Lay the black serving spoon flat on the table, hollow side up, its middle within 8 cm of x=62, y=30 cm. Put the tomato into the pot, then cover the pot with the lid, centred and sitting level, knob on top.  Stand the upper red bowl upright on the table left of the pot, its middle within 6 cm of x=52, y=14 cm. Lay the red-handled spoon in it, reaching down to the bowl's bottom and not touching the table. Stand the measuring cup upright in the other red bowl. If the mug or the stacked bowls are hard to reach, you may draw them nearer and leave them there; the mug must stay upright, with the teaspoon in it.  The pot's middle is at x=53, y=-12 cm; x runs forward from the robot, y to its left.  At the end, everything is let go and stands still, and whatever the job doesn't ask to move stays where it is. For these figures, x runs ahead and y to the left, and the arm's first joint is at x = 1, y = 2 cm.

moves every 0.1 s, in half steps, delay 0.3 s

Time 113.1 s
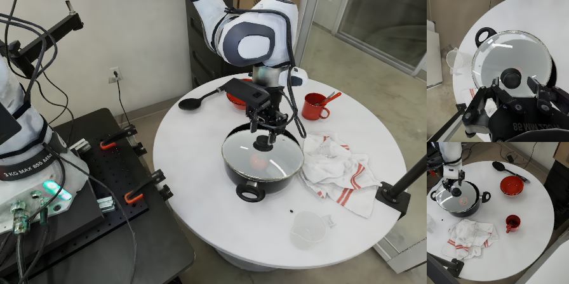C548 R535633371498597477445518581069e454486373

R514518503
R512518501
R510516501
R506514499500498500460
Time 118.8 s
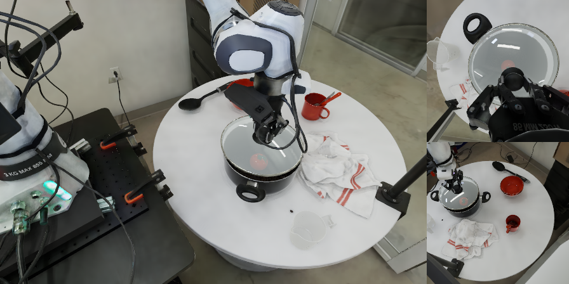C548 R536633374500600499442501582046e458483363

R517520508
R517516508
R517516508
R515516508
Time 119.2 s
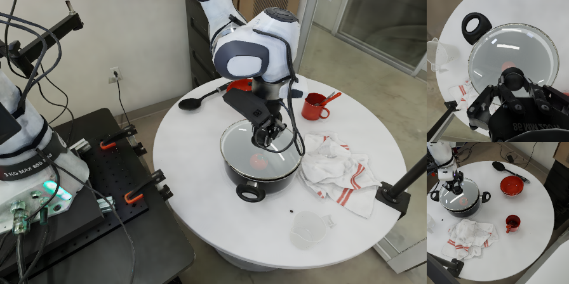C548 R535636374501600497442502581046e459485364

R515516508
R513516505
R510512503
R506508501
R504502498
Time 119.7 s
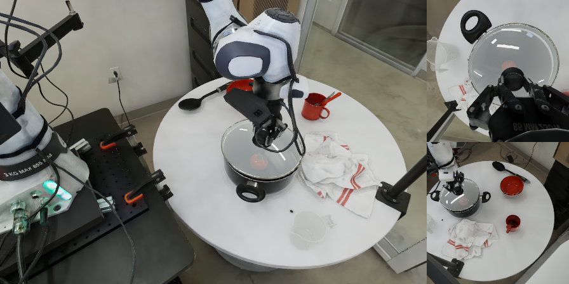C548 R536636374501600497443503582046e460485365

hold
hold
hold
R498496500
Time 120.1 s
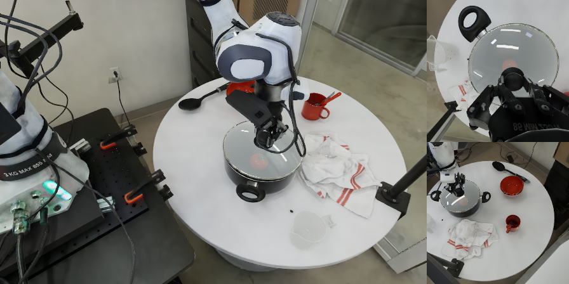C548 R537638375501600497444503583046e461487366

R498500500
R498502500
R498506500
R500506500
R500508500
R500508500
R500508500
R500510500
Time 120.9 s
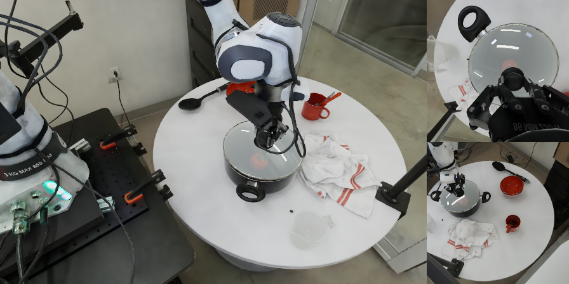C548 R537638375501600497444503583046e461487365

R500510500
R500510500
R500510500
R500510500
R500510500
R500508500
R500508500
R500506500
R500504500
hold
R500502500
R500500500
R500498500
R502498498
hold
R500496498
R500496496
R498496496
R498496498
R496496498
R496496498
R496494498
R496494500
R496494500
R496496502
R498496502
R498496502
R498496502
R500498502
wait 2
R502498502
R502500500
R502500498
R502502498
R502504496
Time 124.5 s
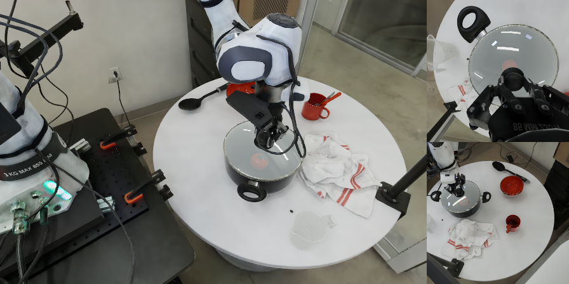C548 R537639375501600497444503583046e461488365

R502504496
R503506494
R501506494
R501508492
R499508492
R499510492
R497510492
R497510492
R497510492
R495510491
R495512491
R493510493
R493510493
R492508495
R492508495
R492506495
R492504497
R492504497
R494504497
R494502499
R494502499
R496502500
R496502500
R498502500
hold
R498502498
R500502498
hold
R500502496
R500502496
R501502494
R501502494
R501502492
R501502492
R499502492
R499502490
R497502490
R497500490
R497500492
R495496493
R494496495
R492496495
R492496495
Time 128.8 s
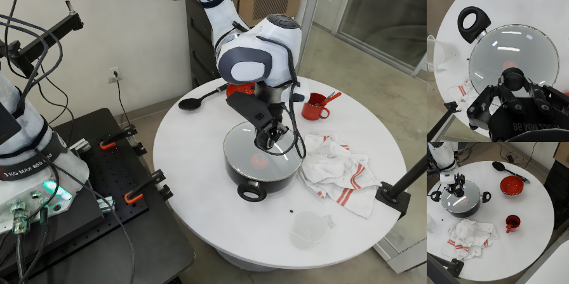C548 R537639374501600497444503583046e462488365

R492494497
R492494497
R492494499
R492494501
R492494501
R492494503
R492494503
R494494503
R493494505
R493494505
R495494506
R495494506
R497492506
R497492506
R500492504
R500492502
R500492500
R500492500
R500494498
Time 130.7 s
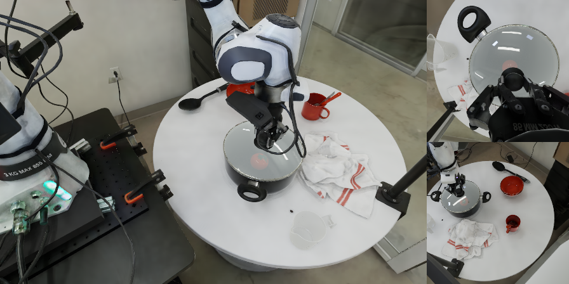C548 R537639375501600497443503582046e462488365

R500494498
R500494496
R500496496
R500496496
R499496494
R499496494
R499496494
R497496494
R497496494
R495496493
R494496495
R496496496
R496496498
R496496498
R496498500
R496498500
R496498502
R498498504
R500498504
R499498506
R501498506
R501500506
R503500508
R503500508
R505500509
R505502507
R507502507
R507502507
R509504507
R510504505
R510504505
R510506505
R510506503
R510506503
R510508503
R510506501
R510506501
R508506503
R504504502
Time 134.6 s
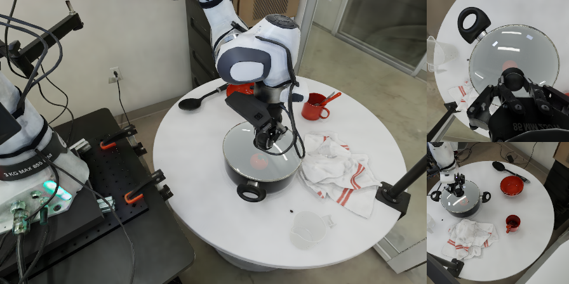C548 R537639374501600497444503583046e461488365

R504504502
R502502502
R502502504
R500504504
R499504506
R499504506
R499504508
R499504508
R499504510
R499504510
R499502512
R499502512
R500502514
R500502514
R500504514
R502502514
R503504512
R503504512
R500500500
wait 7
R500500500500500500520
R500500500500500500520
R500500500500500500520
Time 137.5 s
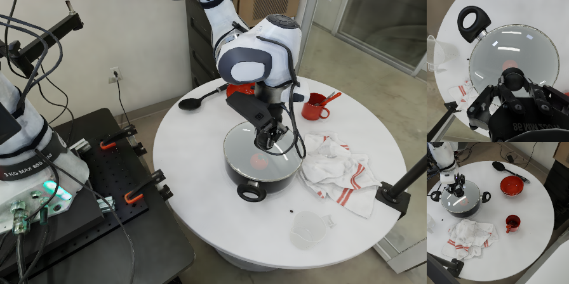C548 R537639374501600497444503583046e462488365

R500500502500500500513
R498500504
R497500506
R498500504
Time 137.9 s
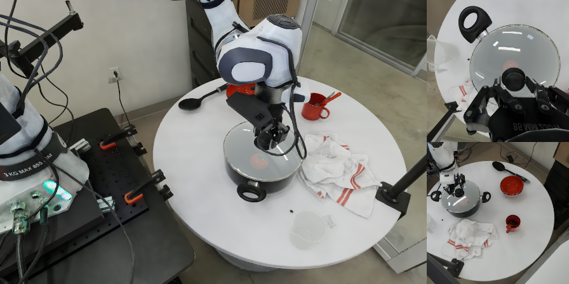C548 R538639374502600497444503583064e462488365

hold
hold
hold
hold
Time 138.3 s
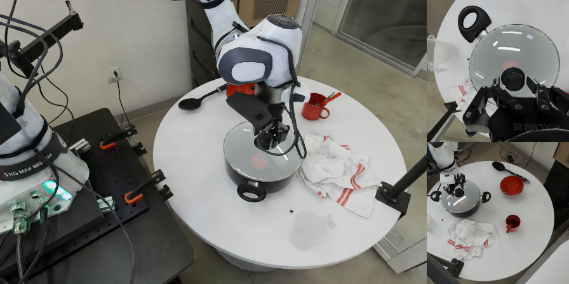C548 R538639374501600497444503583066e462488365

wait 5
R498474502
R498450502
R491422525500480502494
R485402545501462506494
R474412578503430510483
R467432601507406513489
R463456617506390517479
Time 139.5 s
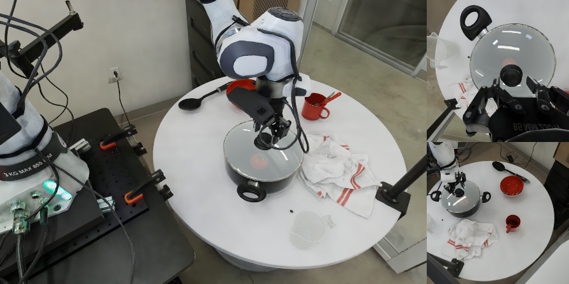C548 R538635377501600497440503580063e460485364

R463474621506382517488
R469486621502380518483
R475492618500378518491
R481502619498378518494
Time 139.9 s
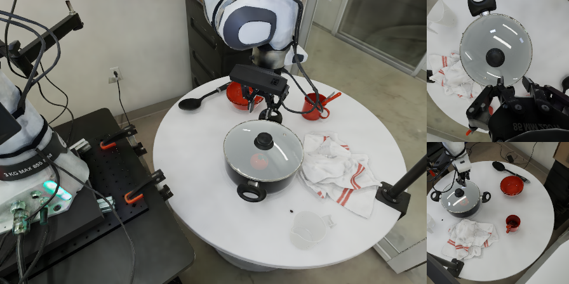C548 R533625393496600498412497547045e455481363

R485510623496378516500
R487520625492378515500
R486524627490378515500
R486528629488378515500
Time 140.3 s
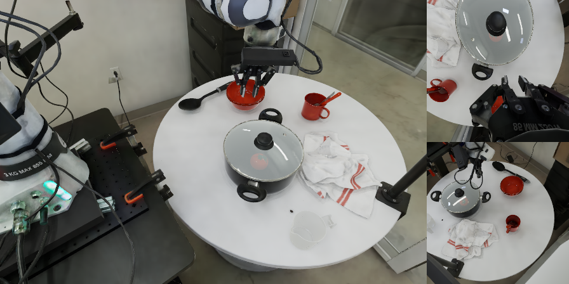C548 R527622411490599492401489487032e456483367

R488530633488378515500
R487534635487378513500
R489536636485378510500
R487542637485378506500
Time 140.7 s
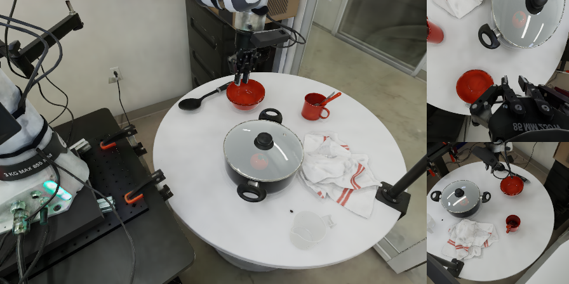C548 R523623430492598480428480434032e458491374

R487546639483378506500
R485550639483378504500
R485552639482378502500
R486552629484388500500
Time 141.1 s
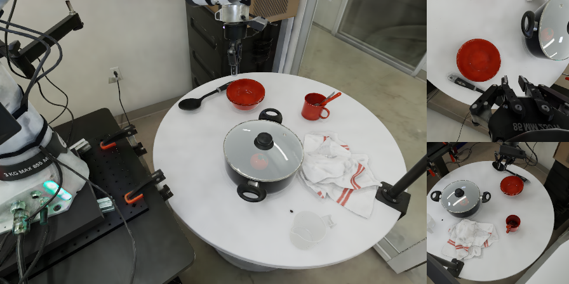C548 R519627449504595471479472406032e457502385

R487550619484396498500
R494540592488420501500
R498532572492440501500
R505522547498462504500
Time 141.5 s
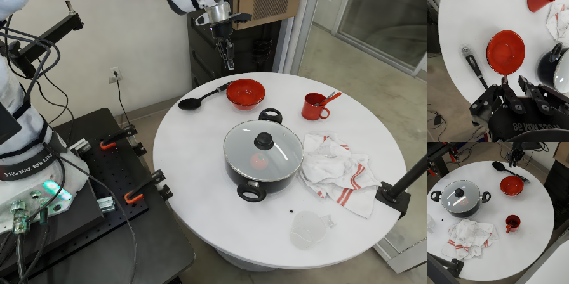C548 R515633468523592470534463413032e453514394

R507514531500478504500
R506510521502486504500
R502510516502490504500
R499510514502490504500
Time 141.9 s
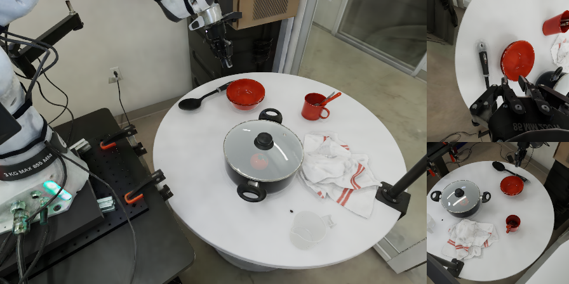C548 R514636477532590472555458428032e450521398

R499512512502492504500
R497510510502494504500
R497508508502496504500
R497506506
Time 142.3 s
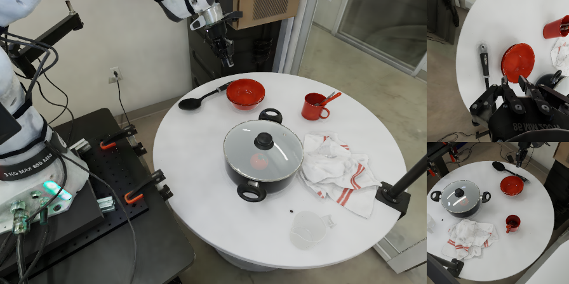C548 R515636478533590473557458430032e450523398

R498502504
hold
hold
hold
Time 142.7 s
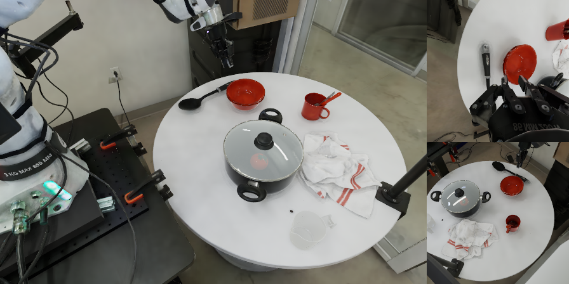C548 R515638479533591474560459431032e450524399

hold
R496500498
R496500500
hold
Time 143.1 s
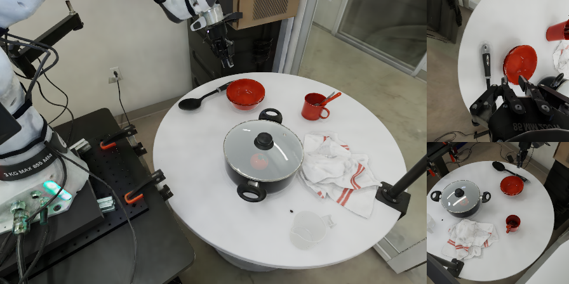C548 R515638479532591474560459431032e450524398

hold
hold
hold
R504524496
R511550493500500502500
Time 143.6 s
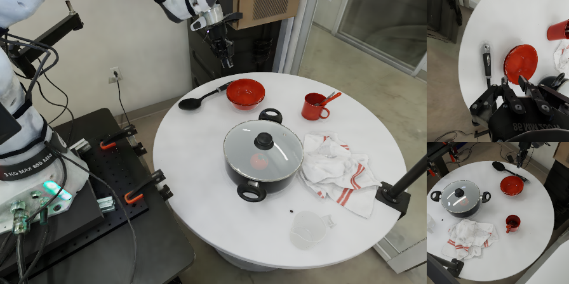C548 R515638479532591474560460431032e450525398

R517572492
R523584490500500502500
R527580491
R529570495
R526552497
R524540499
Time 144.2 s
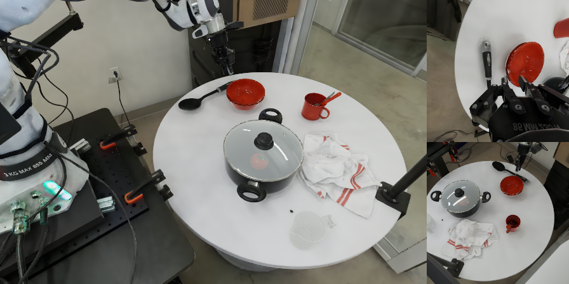C548 R516647477530592474560461431032e451530399

R520524502
R516512504
R513504505
R512500503
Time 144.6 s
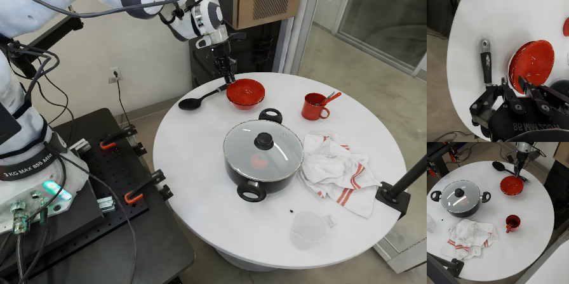C548 R518655476528592474561462430032e453537398

R510500503
R510500501
R508502501498498498469
R504502500498498498469
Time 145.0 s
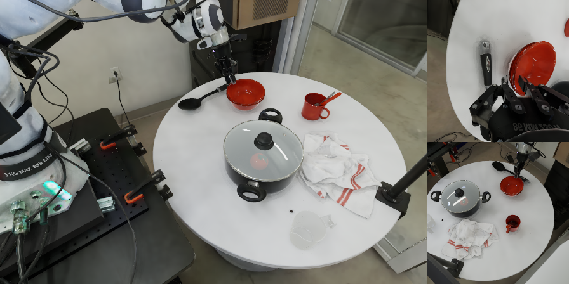C548 R519656476529592474561462430032e453539398

R502502500498498498472
R498500502500500500481
R498498502500500500491
R498498500500500500495
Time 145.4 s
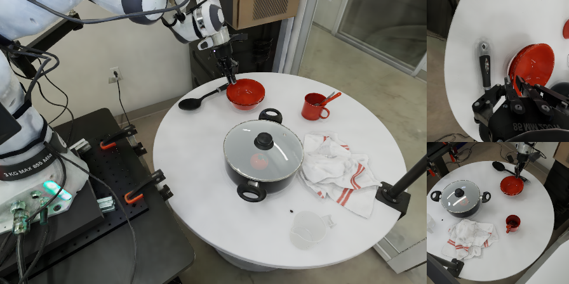C548 R520656476530592474561461431014e453540398

R500498498500500500495
R500498498500500500495
hold
hold
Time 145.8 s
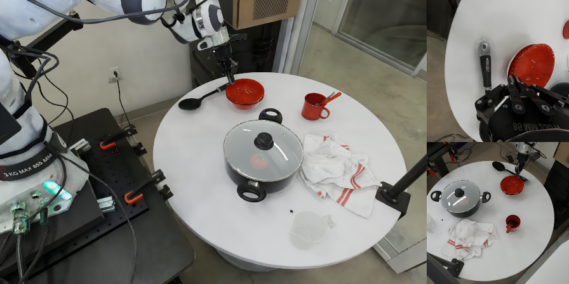C548 R520656476530592474561461431005e452539399

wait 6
R496474496
R493448491
R480420476
R468400458496502502495
R436420419494502501495
R407448388492504501495
R384486361490502499495
R376510346488502499495
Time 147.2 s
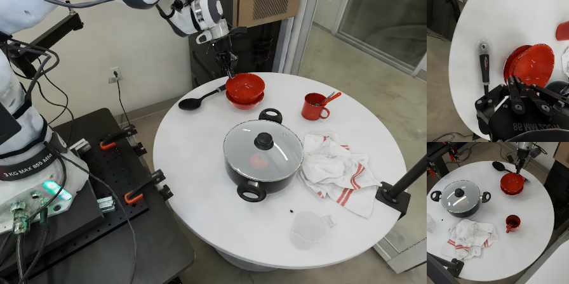C548 R519648476530592475562461432005e452530398

R378522346490500497495
R383526353492500497495
R402528381494498495495
R421530407496498496495
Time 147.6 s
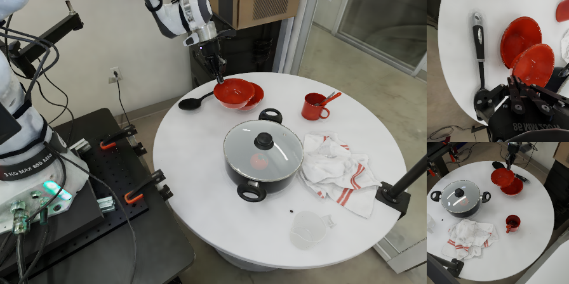C548 R505647460529591470561459432005e451513395

R448534442
R467538466
R483536486
R492536499
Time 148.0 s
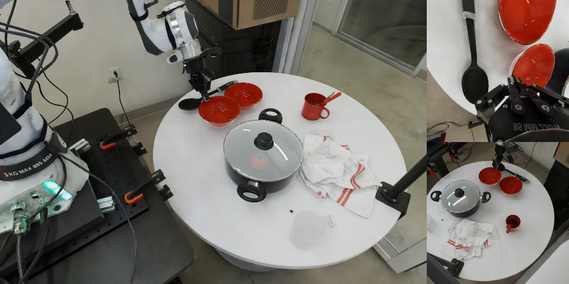C548 R491655443528590467561457434005e449506393

R495528506
R497518510
R500510514501498494495
R500506516501498494495
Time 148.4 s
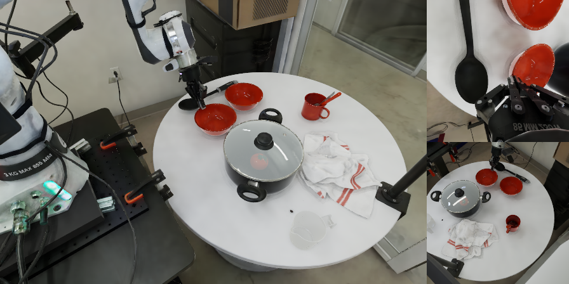C548 R488660438528590466561456434005e448506394

R500506516501498494527
R500506516501498494527
R500506514500498496524
R501506508500498498515
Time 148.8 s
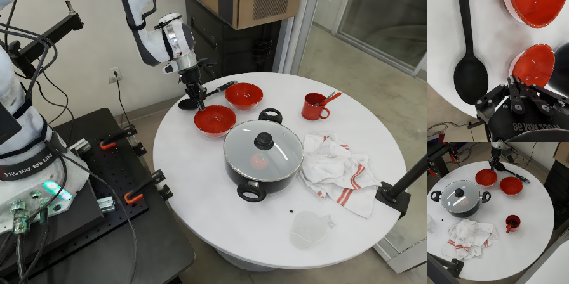C548 R488661438528590466561456434006e448507394

R502504502500500498506
hold
hold
hold
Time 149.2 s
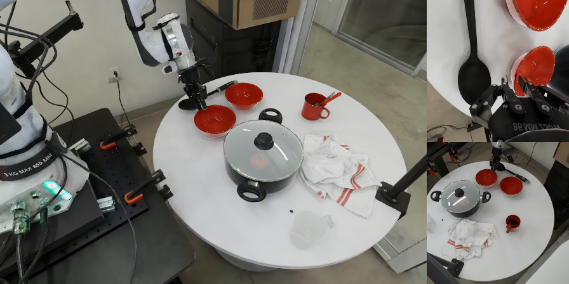C548 R488661440530590467561456434032e448508395

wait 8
R493476507
R484452516
R488420519500508502500
R492392517499518506500
R524406503499552514500
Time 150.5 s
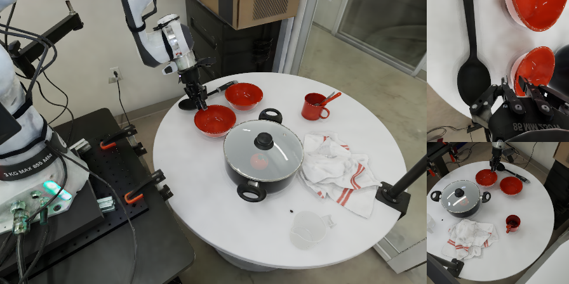C548 R488661440531589467560455434032e447508395

R558430488498580522500
R586458483499600526500
R602482485501608530500
R603500493503612530500
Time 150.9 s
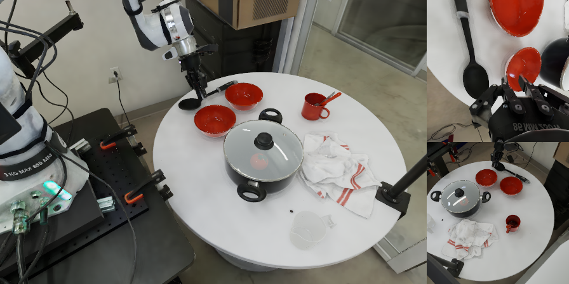C548 R490648442525589462549454426032e448503392

R600510505505616529500
R595514514509616527500
R596512520511618525500
R598508525516618524500
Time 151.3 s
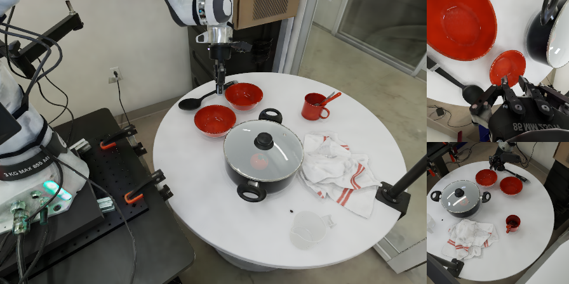C548 R507640435492589455507456411032e459508386

R604504525520618520500
R608500524524618519500
R610496522526618517500
R611490520529618515500
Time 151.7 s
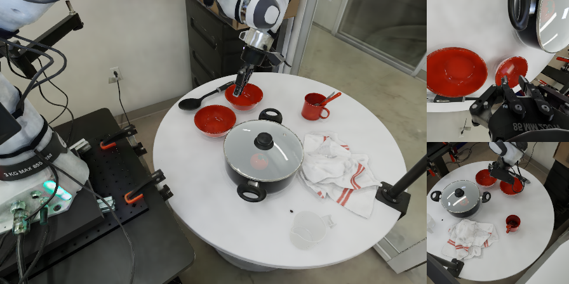C548 R523639433461588473458457420032e471522379

R612486522529618511500
R614484522529618507500
R611482518527618507500
R604480509526618505500
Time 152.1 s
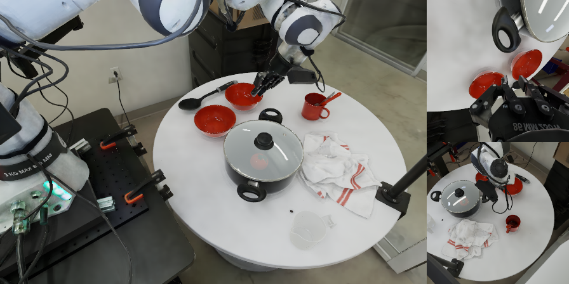C548 R540638432451586510421461453032e480531367

R600474503524618503500
R597468494522618500500
R592466488520618498500
R590468482517616496500
